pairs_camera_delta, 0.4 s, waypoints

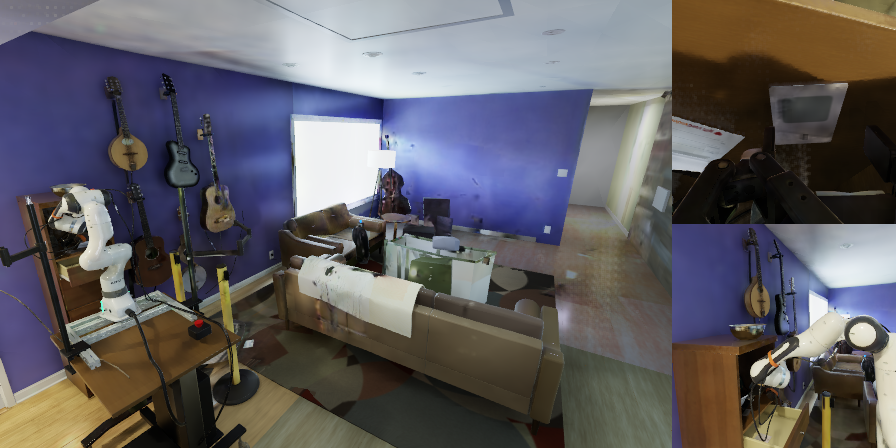R -1812 164 2181, -54 75 37, -30 25 -92, 66. Camera 1016, 0 -96 -28

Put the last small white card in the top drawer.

position x=-9 y=+1 z=+10 rotation rx=+1.4 ry=-0.1 rz=+0.4 grip=-1
